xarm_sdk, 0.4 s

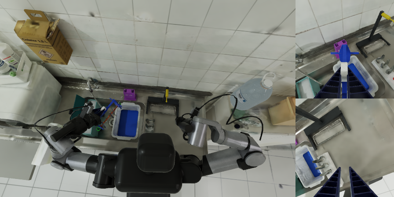R 246 -198 423, 36 1 -93, -51 -84 -20, 19. L 307 274 496, 71 -47 -53, -55 -83 0, 12. Camera 53 12 1326, 37 0 -93, 2 -100 1
right.set_servo_cartesian([245.7, -198.4, 422.5, -167.7, -17.4, -35.1])
right.set_gripper_position(152)
left.set_servo_cartesian([306.7, 274.3, 495.6, 179.9, -58.2, -33.5])
left.set_gripper_position(99)

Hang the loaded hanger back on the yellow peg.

right.set_servo_cartesian([245.8, -198.3, 422.4, -167.7, -17.4, -35.1])
left.set_servo_cartesian([312.6, 217.5, 507.4, 178.1, -59.5, -45.3])
left.set_gripper_position(0)
